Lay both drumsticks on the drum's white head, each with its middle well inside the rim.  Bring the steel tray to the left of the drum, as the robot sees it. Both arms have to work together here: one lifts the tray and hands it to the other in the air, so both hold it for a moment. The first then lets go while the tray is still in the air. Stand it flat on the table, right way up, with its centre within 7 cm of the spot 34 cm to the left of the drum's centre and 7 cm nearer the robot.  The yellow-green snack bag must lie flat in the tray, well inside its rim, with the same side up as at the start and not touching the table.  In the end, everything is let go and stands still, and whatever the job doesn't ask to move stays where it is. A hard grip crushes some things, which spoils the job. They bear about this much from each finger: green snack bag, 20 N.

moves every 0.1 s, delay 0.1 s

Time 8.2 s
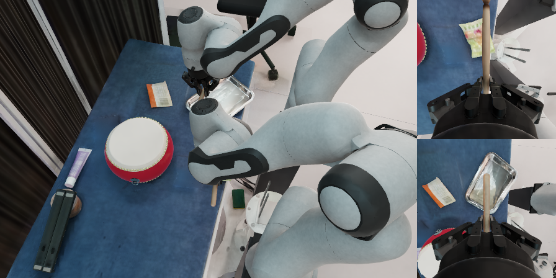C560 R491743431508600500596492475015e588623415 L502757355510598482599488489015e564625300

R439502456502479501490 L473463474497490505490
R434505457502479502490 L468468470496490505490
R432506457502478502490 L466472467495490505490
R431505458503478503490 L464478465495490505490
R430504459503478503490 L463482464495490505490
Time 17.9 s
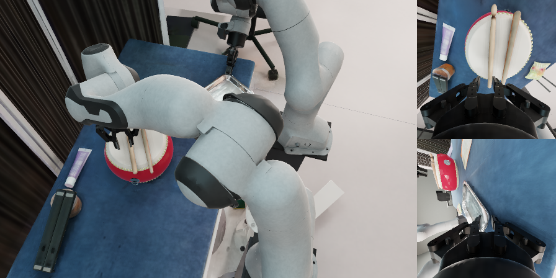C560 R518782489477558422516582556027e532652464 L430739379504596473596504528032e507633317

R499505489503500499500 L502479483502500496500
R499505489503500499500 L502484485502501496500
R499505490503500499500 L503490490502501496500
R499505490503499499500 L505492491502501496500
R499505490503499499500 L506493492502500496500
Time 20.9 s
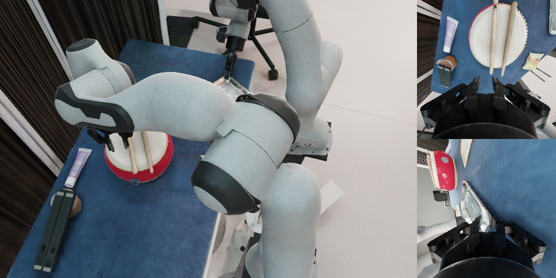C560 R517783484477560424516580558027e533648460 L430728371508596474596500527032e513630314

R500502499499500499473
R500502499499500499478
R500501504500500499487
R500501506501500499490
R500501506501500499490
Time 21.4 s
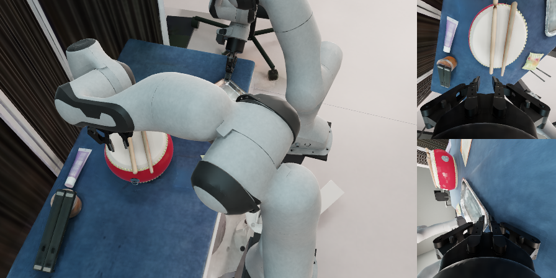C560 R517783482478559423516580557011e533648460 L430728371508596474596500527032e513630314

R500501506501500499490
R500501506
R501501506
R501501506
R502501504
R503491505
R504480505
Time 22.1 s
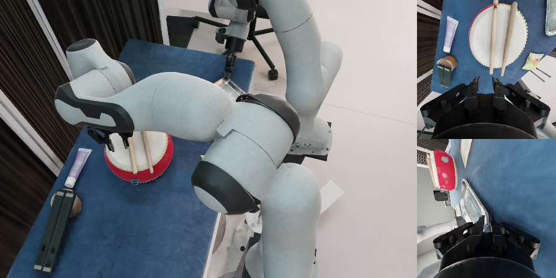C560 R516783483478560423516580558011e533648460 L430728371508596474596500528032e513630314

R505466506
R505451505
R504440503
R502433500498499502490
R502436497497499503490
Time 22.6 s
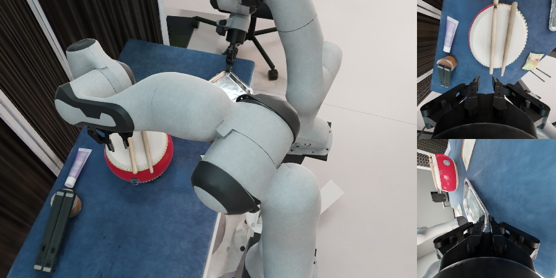C560 R517775488479563425520578560010e537644458 L430728371508596474596500528032e513630314

R502440492496499504490
R503455488496498504490
R503469486496498503490
R504479484495497503490
R504484482495497502490
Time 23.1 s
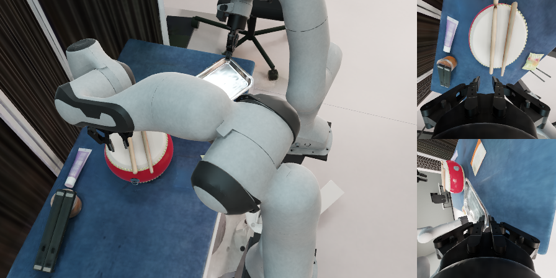C560 R517762491477564427520577561010e544637454 L430728371508596474596500528032e513630314

R505486482495497502490
R504486483495497502490
R503487486496498503490
R502489491498499503490
R501492495
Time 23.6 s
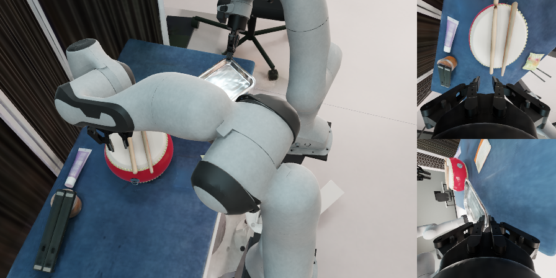C560 R517760488479561423519580558010e545637453 L430728371507596474596500528032e513630314

R501496498
hold
hold
R501503501
R500503502
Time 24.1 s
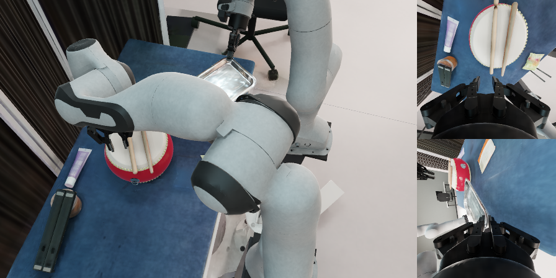C560 R518757486477560423517580557010e547635452 L430728371507596474596500528032e513630314

R500503502
R500503502
R500503502
R500503502
R500503502
R500503502
R500503502
R500502502
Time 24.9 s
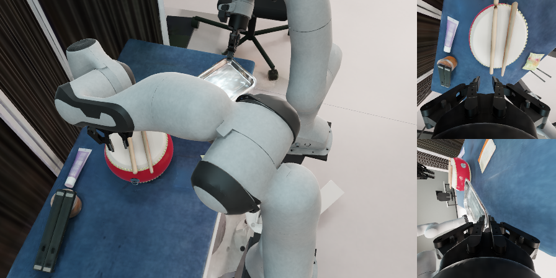C560 R518758486477560423517580557010e547635452 L430728371507596474596500528032e513630314

R499502503
R499501503
R499500503
R499500502
hold
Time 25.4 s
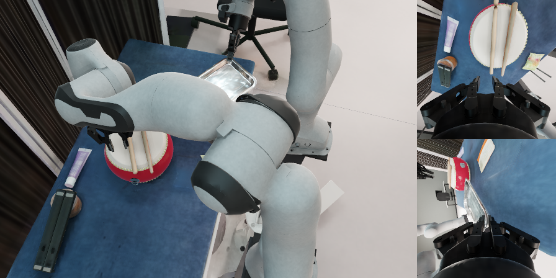C560 R518758487478560423517580558010e547635452 L430728371507596474596500528032e513630314

hold
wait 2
R498486498497500501490 L499500491502498499506
R497472495494500502490 L499501482505495497506
R494448490489500504490 L497502462509489494500
R493428487485501506490 L497502445514484492500
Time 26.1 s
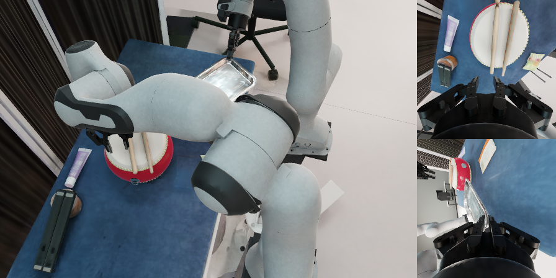C560 R517756486478558422515581556010e547635452 L429729369509596475595499530038e513629313

R487421475485500506490 L496502432517482490500
R482422464486500505490 L497501427519481490500
R473441447491498502490 L499500428519481490500
R465460433495496500490 L501500432520481490500
R460477421498494499490 L501500436520481491500
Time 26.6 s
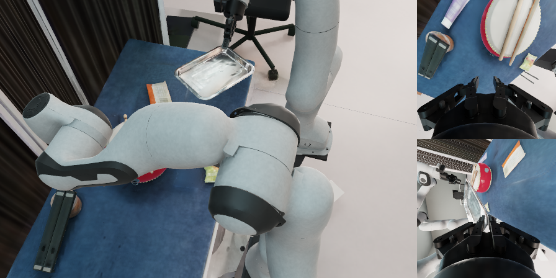C560 R511734479476545414508589544010e554631447 L426731343524597496584481551038e516627306

R457488415499495499490 L501500438520481491500
R457494416500496499490 L501499438520481490500
R459496418501497499490 L501498439521481490500
R460495421501498499490 L499498440521482490500
R461495423502498499490 L496500441522482490500
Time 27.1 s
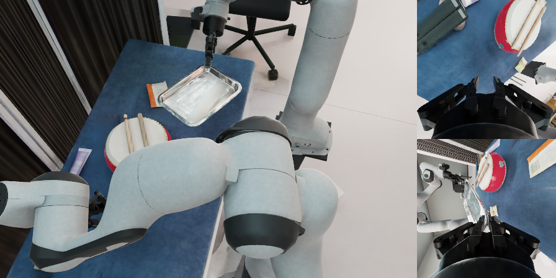C560 R495732451486545412503589545010e560626437 L426732316531592523564461566038e516627298

R461494424502498499490 L492500442522482490500
R461494424502498499490 L488500442522482490500
R461494424501498499490 L485500442522482490500
R462495425501498499490 L483499443522482491500
R462496427501497498490 L483498455519486493500
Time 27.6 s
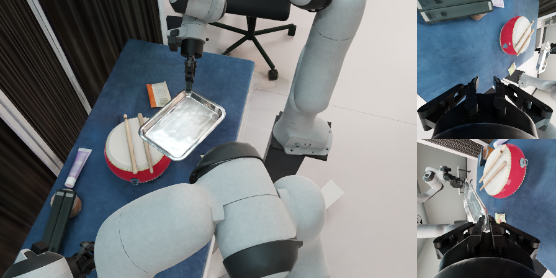C560 R479732424493547412499588547010e560625431 L426734291532581550539441570038e510630288

R462496428502497498490 L484497467516490495500
R460497429502497498490 L485496485512495498500
R456497430502497498490 L487493498509499500500
R454499431501497498490 L488492505507501501500
R453501431501497497490 L491491506506502502500
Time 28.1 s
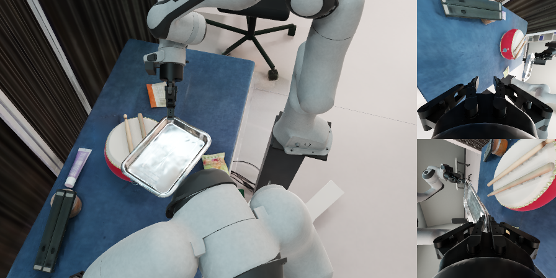C560 R465732397499550413495587550010e555625425 L424736279530572562526431568038e503635281

R452504431501497497490 L492491506506501502500
R451507431501497497490 L492492506506501502500
R450511431501496497490 L493494504505501502500
R450514431501496497490 L495497501503501501500
R449517431501496497490 L498500500
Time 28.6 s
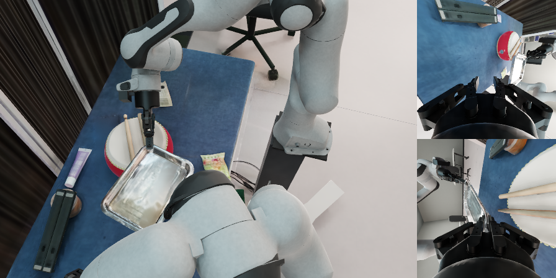C560 R451734372507552415491585551010e543630419 L422734280529570565528429564038e502636280

R449519431501497497490
R454517441501498498490
R460513450500499498490
R471506469
R479500483499502498490
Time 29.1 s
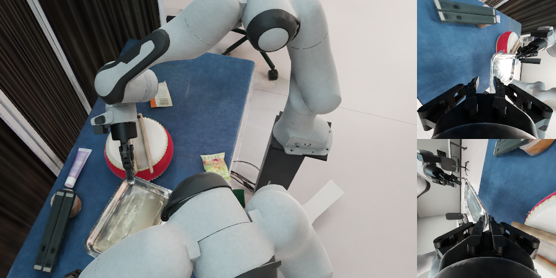C560 R438742350513554417487584553010e528639413 L422734280530569566528428563038e501637280

R486495493499503498490
R490492497499503498490
R493491497499503498490
R494491497499503498490
R496493497499503498490
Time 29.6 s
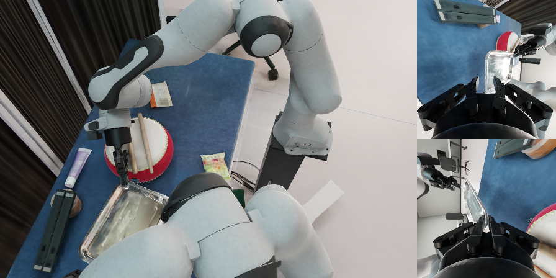C560 R435743348513554417488584553010e525642412 L422734280530569566528428563038e501637280

R498495497
R500497498
R501498499
hold
hold
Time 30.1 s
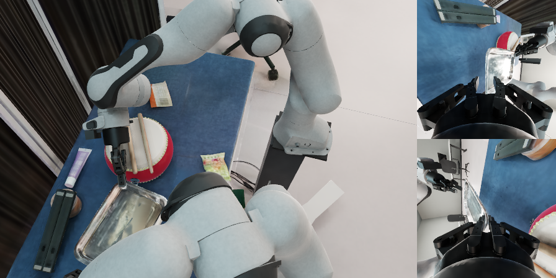C560 R433741347513553416491585552010e525642412 L422734280530569566528428563038e501636280

hold
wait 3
L504508507500501500500
L506515513
L508519517501501501500
L507521518
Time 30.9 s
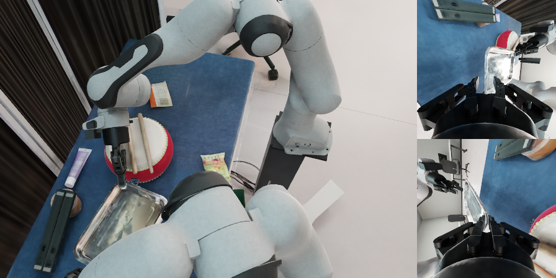C560 R433741347512553416491585552010e525642412 L423735282531569566528427563038e502636280

L504516513
L503514510
L502511509
L501510508
L500508507
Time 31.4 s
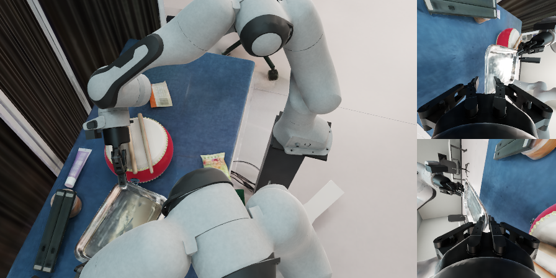C560 R434741347513553416491585552010e525641412 L426740287531568566528427562038e501636282

L500508507
L500508507
L500509508
L500509508
L499508507
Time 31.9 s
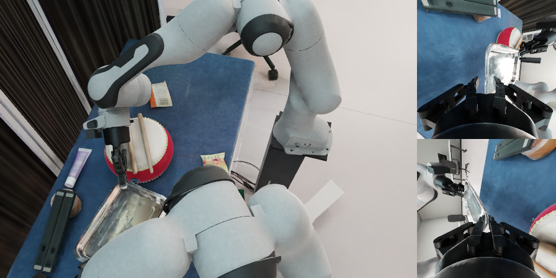C560 R434741347512553416491585552010e525641412 L427743289531568566528427562038e502636282

L499506505499501502462
L498504503499501502462
L497503502499500503465
L497503501499500503475
L497503501499500503485
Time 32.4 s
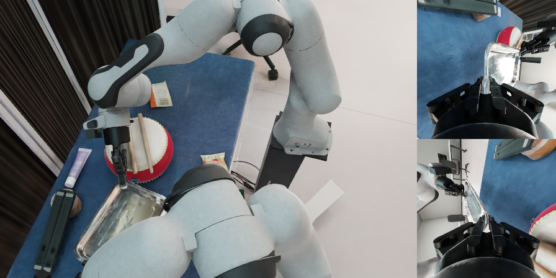C560 R434741347512553416491585552010e525641412 L427744290531568566528427562013e502636283

L497503501499500502490
L497503500499500501490
L498502500500500501490
R501499498 L499502499
R501499498 L499502499
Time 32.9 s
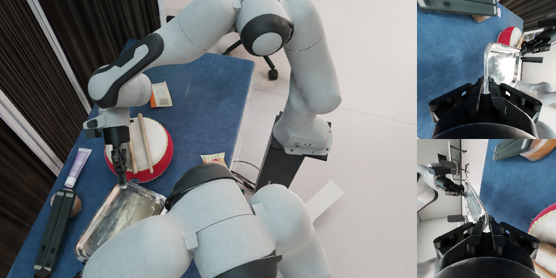C560 R434741348512553416491584553010e525641412 L427744290530569566530428562011e502635283

R501499498 L499502499
R501499498
R501499498
R501499498
R501499498
R501499498
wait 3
R500499499500499500526
R500499499500499500526
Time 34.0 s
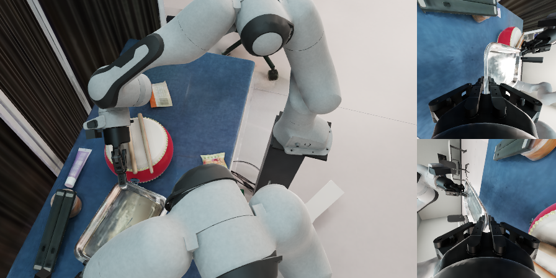C560 R434741347512553416491584553011e525641412 L427744290530569566530428562011e502635283

R500499499500499500525
R499501501501500500516
R498502504501500500506
R498503505 L501497500
R498503505 L501497500
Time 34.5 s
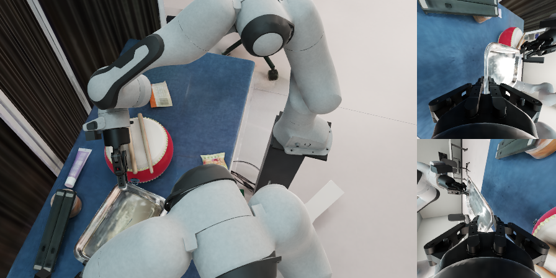C560 R434740346513553416490585552036e525641412 L426745290529570565531428562011e502635283

R498503505 L501497500
R498503505 L501497500
R498503505 L501497500
R498503504 L501497500
R499503502 L501497500
R499497509 L501497500
R498492516 L501497500
R504486530502500500500 L504498496500496499490
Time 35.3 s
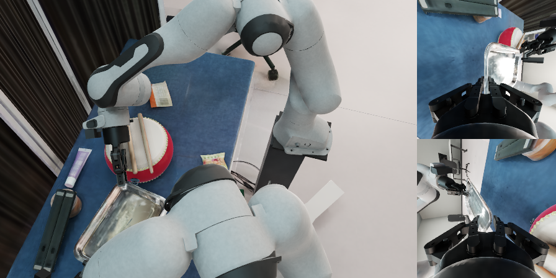C560 R433740348512553416490585552036e526641412 L426745290530569566530428562011e502635283

R511481541503500500500 L506500492499491499490
R529486542506500500500 L510502486498484500490
R547493539509500499500 L515503483498478501490
R562500534511500499500 L518506482497474502490
R569503530512500500500 L520506483496473502490
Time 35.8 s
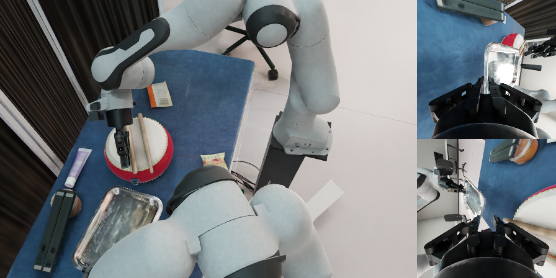C560 R437737361512558419489582557036e531637416 L427746286522569569519428567011e504635282

R569507530513501501500 L522518484496477502490
R568508532513501502500 L522529486496481502490
R567513533513501502464 L519548491497488502490
R565517534513501502464 L514563495498493502490
R561523534513501503468 L509569498498497502490
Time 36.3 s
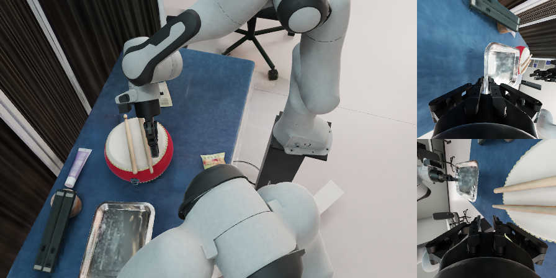C560 R458740372513568428490573567027e547628417 L433755279505572570502430572011e508632281

R559528534514501503478 L505571499
R555533534513500503488 L502561500
R553537534513500503500 L500549501499501503490
R550539534513500503500 L497535501499501504490
R549540535513499503500 L495525500499501504490
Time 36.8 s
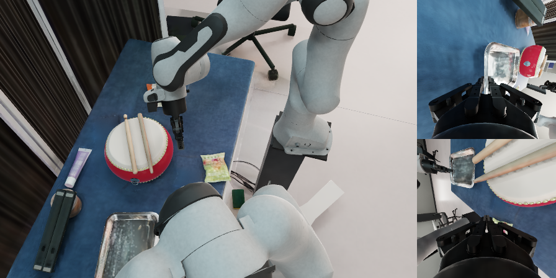C560 R476751384512578439490562578001e559624419 L436777279504572569499431572011e499639277

R548540535513499503500 L495517499499501504490
R547539535513499503499 L495514500499501504490
R545538533512499503499 L496508501499501504514
R544536532512499503499 L497504503499501504512
R537529527510498503499 L497501502499501503512
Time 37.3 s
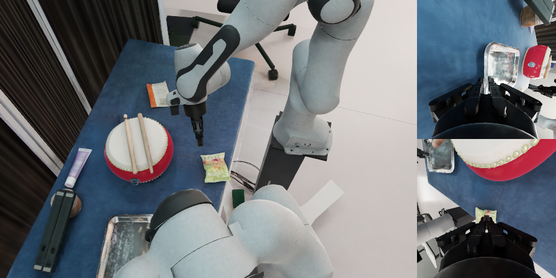C560 R491766395512586451490550586001e562623419 L435782279504572570500430572015e495643275

R530523522508498503499 L498500500498501503500
R520513515506498503499 L499493491498501503500
R511506510504499503499 L499487483498501503500
R506502507503499503499 L505475481497501502500
R504500505502499503499 L513464481496502501500
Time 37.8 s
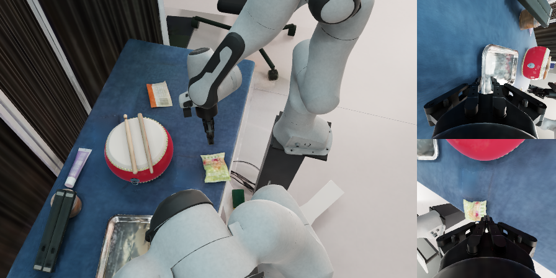C560 R499773401511590457489544589001e562623419 L433780277503572569501431572023e496642276

R505500504502499502499 L527455497493504499500
R505501504 L539450515489505497500
R505501503 L549463539487505497500
R504501502 L554477557486505496500
R502500501 L555492567484505497500
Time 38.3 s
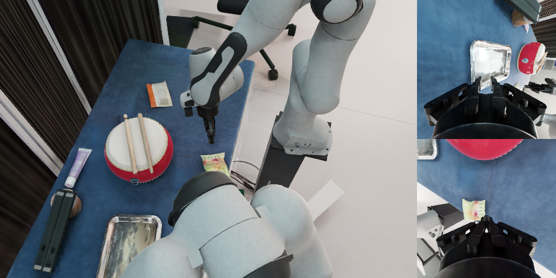C560 R500773402510590458488543590001e564623419 L439767278507576565501435576023e506634281

L555502569483505497500
L555506566483505497500
L554505562483505498500
L552504559483505499500
L550504557483504499500
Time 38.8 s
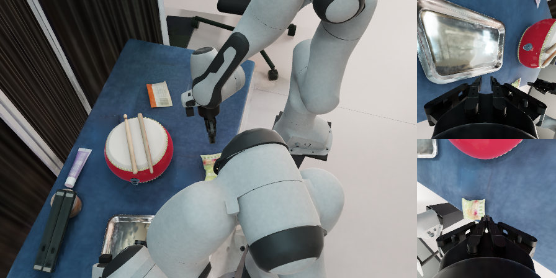C560 R500772402510591459487542590001e565623419 L455766305516583553502446584023e521625294

L549504557483504500500
L548504556484504500500
L549505554484503501477
L549505552485503501477
L552506548485503501481
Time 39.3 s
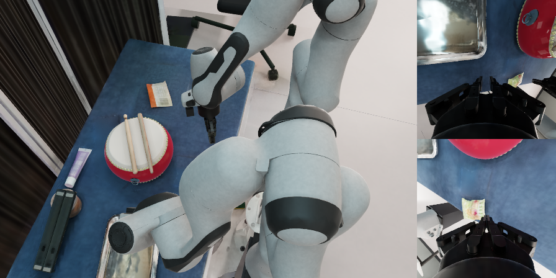C560 R500772402510591459487542590001e565623419 L471767330524589538505460592015e534623303

L554507545485503502490
L556508541485503502500
L557509538486503502500
L557510535486503502500
L555510533487503502499
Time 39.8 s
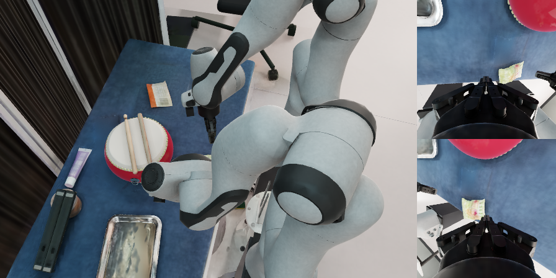C560 R500772402510591459487542590001e565623419 L492769352531592522508475596001e544623308

L545509526489503503499
L535508519491502504499
L518507508495501504499
L506505501497500504499
L498505496499499504499
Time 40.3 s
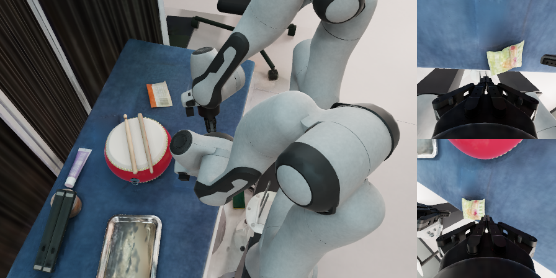C560 R500772402510591459487542590001e565623419 L508771363534594510511486598001e548623310

L496504495499499504499
L496504495500500504499
L496504495500500504499
L497504494499500504499
L500504494
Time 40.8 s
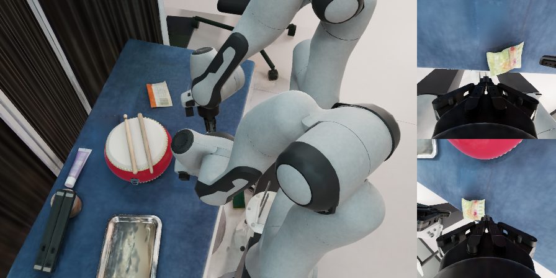C560 R500773402510591459487542590001e564623419 L507771363532594510510486599001e548623310

L501503496
L501501497
hold
hold
hold
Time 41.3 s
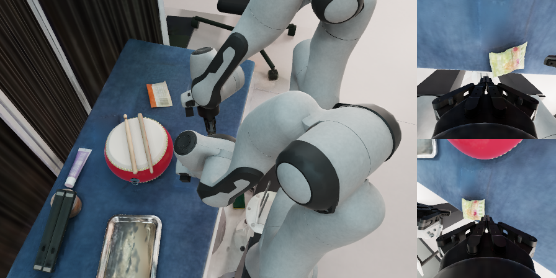C560 R500773402510591459488542590001e564623419 L507772361530595509511487599001e548623311

hold
R501508499 L499507500500501500499
R501515498 L499515500
R501516498 L500516500
R499520497500501501499 L501520500
R497520498 L501520501
R496519498 L500520501501502498499
